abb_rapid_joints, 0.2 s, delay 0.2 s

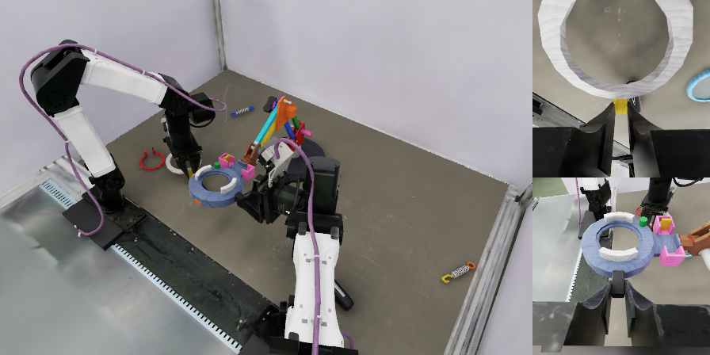R joints 28 43 29 -10 -63 -14, 117 -77 209, -6 98 -19, 99 3 -14, 16. L joints -21 85 49 -55 -2 -85, 195 198 49, -1 4 -100, 89 -45 -3, 15. Camera -230 -399 776, 54 42 -73, 60 -80 -1
T_ROB_R: MoveAbsJ [27.8,43.1,29.0,-10.0,-62.7,-14.5], vmax, fine, tool0;
T_ROB_R: g_MoveTo 16.2;
T_ROB_L: MoveAbsJ [-21.2,84.5,48.6,-55.4,-2.1,-84.7], vmax, fine, tool0;
T_ROB_L: g_MoveTo 15.2;

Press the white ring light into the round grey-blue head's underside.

T_ROB_R: g_MoveTo 0.0;
T_ROB_L: MoveAbsJ [-18.6,95.9,61.5,-55.4,-1.4,-66.8], vmax, fine, tool0;
T_ROB_L: g_MoveTo 0.0;
